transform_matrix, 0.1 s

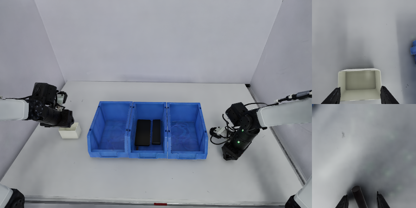R 273 -296 15, 11 10 -99, 70 -71 0, 37. L 373 382 94, 58 0 -82, -1 -100 -1, 54. Camera -179 -6 675, 76 1 -66, 2 -100 0
right matrix: 0.707 0.700 0.105 0.273 0.693 -0.714 0.100 -0.296 0.145 0.002 -0.989 0.015; gripper: 0.037
left matrix: 0.817 -0.006 0.576 0.373 -0.009 -1.000 0.003 0.382 0.576 -0.007 -0.817 0.094; gripper: 0.054

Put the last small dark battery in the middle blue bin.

right matrix: 0.705 0.702 0.102 0.272 0.694 -0.712 0.110 -0.295 0.150 -0.006 -0.989 0.014; gripper: 0.038
left matrix: 0.877 0.002 0.481 0.375 -0.001 -1.000 0.006 0.401 0.481 -0.006 -0.877 0.100; gripper: 0.028
